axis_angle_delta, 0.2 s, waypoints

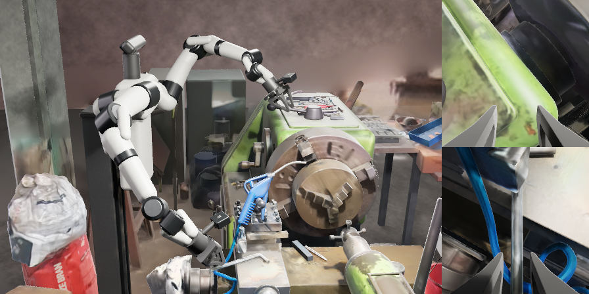R 359 -521 -181, 55 40 -73, 59 -81 0, 22. L 554 146 87, 65 -13 -75, -46 -85 -25, 32. Camera 494 -1751 610, -10 93 -34, 99 11 0

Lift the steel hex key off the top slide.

right position: 0.1 0.1 -0.6; rotation: -0.41 0.91 0.07 0.7; gripper: 2.3
left position: 0.0 0.0 0.0; gripper: 3.4
